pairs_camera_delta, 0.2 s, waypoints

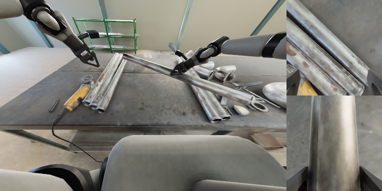R 215 -160 571, -61 31 73, 61 -40 68, 56. L -266 -183 436, 26 37 89, 66 61 -44, 77. Base. Camera 462, 2 -70 -72

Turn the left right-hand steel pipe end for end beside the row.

R: position x=-50 y=+6 z=-8 rotation rx=+2.9 ry=-10.5 rz=-13.0 grip=-41 | L: position x=+90 y=-13 z=+15 rotation rx=+0.8 ry=+15.4 rz=+7.9 grip=+1 | base forward=+0 left=+0 turn_left=+0.0
